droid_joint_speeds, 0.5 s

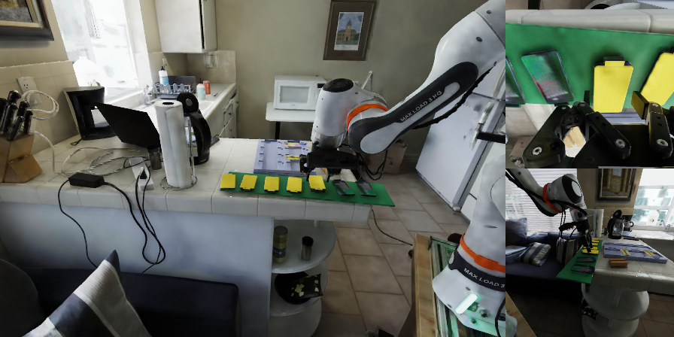R joints 7 -13 -7 -148 -30 140 83, 461 -48 45, 15 -29 -95, 88 48 0, 63. Camera 225 698 460, 50 -74 -45, -83 -56 1

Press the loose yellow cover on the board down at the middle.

[0.08, 0.13, -0.23, 0.28, 0.71, -0.32, -0.69, 0.74]
